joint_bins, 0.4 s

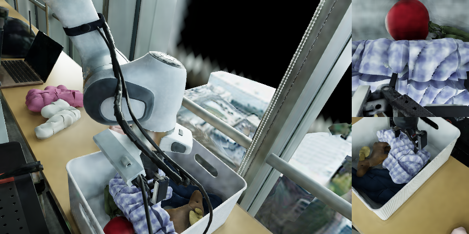R joints 1 23 -12 -129 9 151 -22, 529 -105 107, 0 0 -100, -9 100 0, 88. Camera 293 -411 554, 61 63 -48, 78 -58 22

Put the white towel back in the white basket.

140 89 125 120 110 99 146 255
